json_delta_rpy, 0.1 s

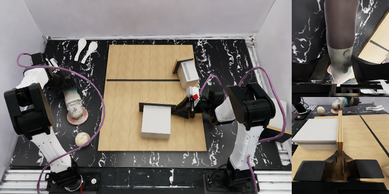R 300 -97 32, 7 99 -13, 100 -7 0, 13. L 390 375 47, 42 -18 -89, 40 -84 36, 75. Camera -185 28 953, 51 0 -86, 0 -100 0

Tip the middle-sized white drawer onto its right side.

{"right": {"grip": 0.00}, "left": {"position": {"x": -0.4, "y": -0.8, "z": 0.4}, "rotation": {"roll": -0.1, "pitch": 0.2, "yaw": 0.1}, "grip": 0.37}}
